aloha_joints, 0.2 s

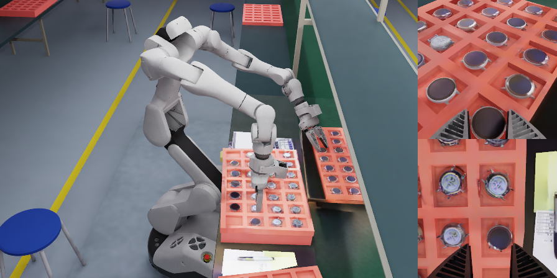R joints 41 -29 -144 -59 99 -62 30, 432 -334 165, 0 0 -100, 45 -89 0, 44. L joints 55 53 20 -98 -48 45 -9, 513 265 98, 67 -31 -67, -43 -90 0, 43. Base. Head 0 55. Camera 868 -1489 1309, -41 72 -56, 87 49 0
[0.967, 0.924, 0.357, -1.713, -0.838, 0.783, -0.161, 0.36, 0.716, -0.505, -2.516, -1.035, 1.721, -1.085, 0.520, 0.37, 0.000, 0.000, 0.000, 0.000, 0.965]

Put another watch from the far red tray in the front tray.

[0.955, 0.924, 0.361, -1.696, -0.833, 0.777, -0.176, 0.35, 0.716, -0.505, -2.516, -1.035, 1.721, -1.085, 0.520, 0.37, 0.000, 0.000, 0.000, 0.000, 0.962]
